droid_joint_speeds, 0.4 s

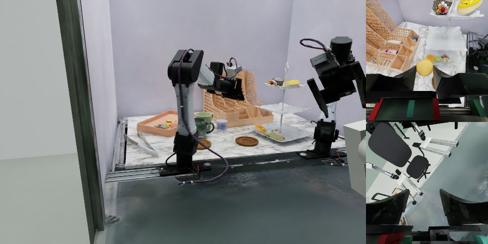R joints 140 61 62 -21 -5 27, -282 -91 297, -76 56 -34, 65 61 -45, 88. L joints -40 84 54 15 30 7, 294 -37 210, 33 -91 -23, -94 -34 1, 46. Camera -875 492 478, 93 -19 -30, -20 -98 0

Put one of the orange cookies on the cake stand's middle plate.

[0.00, 0.00, 0.00, 0.00, 0.00, 0.00, 0.00, -0.43, 0.51, 0.55, 0.01, -0.02, -0.02, 0.70]
